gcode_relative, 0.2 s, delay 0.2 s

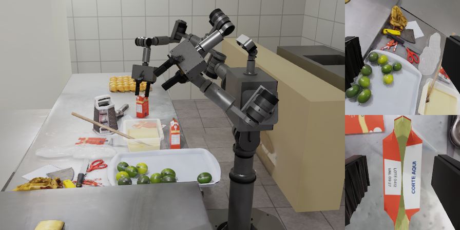R 466 -328 137, 15 21 -97, 82 -58 0, 56. L 409 428 420, 80 1 -60, 30 -87 39, 72. Camera 514 1774 774, -10 -93 -34, -99 11 0

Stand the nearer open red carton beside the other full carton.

T1 G91 G1 X-0.3 Y-0.6 Z-8.1
